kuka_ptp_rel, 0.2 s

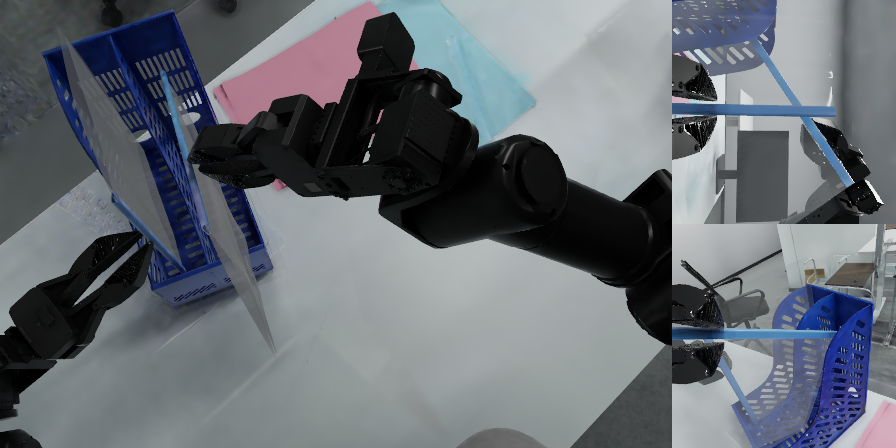R joints -46 -28 40 -121 -147 -14 -70, 500 52 371, 43 67 -60, -46 -41 -79, 13. L joints -24 48 -48 -70 65 -34 -59, 488 159 241, 35 -92 18, -94 -35 0, 13. Camera 198 23 1006, 28 -11 -95, -36 -93 0

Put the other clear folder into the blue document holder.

R: PTP_REL {A1 -1.25, A2 0.91, A3 0.40, A4 5.58, A5 -1.34, A6 3.19, A7 1.60}
R: GRIP(0.0)
L: PTP_REL {A1 -0.32, A2 -6.17, A3 0.92, A4 9.90, A5 -0.86, A6 -2.94, A7 -5.45}
L: GRIP(0.0)
